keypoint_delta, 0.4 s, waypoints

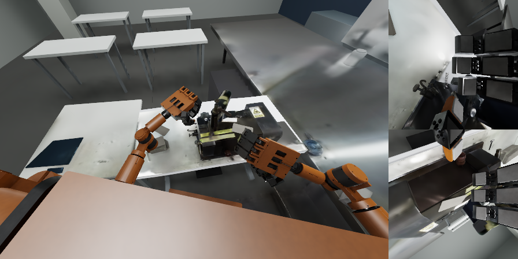R 250 584 302, 10 78 62, 24 58 -77, 53, tips -132 -48 135, -153 -111 133, -130 -139 130, -107 -164 117. L -20 570 519, 10 99 1, 1 -1 100, 13, tips -132 69 120, -116 87 112, -85 106 114, -63 131 104. Base. Head 12 51. Camera 739, -2 79 61, 100 2 0

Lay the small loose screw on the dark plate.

R487566454464434530493450578t500499499i504503499m504503499r504503499 L551509506485500498485500507t500500500i499501500m500500500r500500500 B500500498 E499500
